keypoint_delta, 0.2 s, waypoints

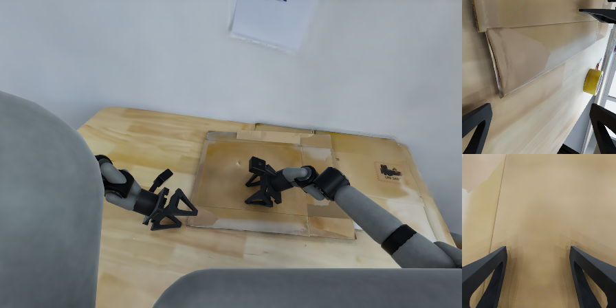R 64 584 393, -76 64 6, 8 1 100, 60. L -114 558 294, 82 57 -7, 57 -82 -5, 90. Base. Camera 611, 1 72 69, 100 -1 0

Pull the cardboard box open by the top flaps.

R500502501500500495500500504 L500500500497504500503496500 B500500500
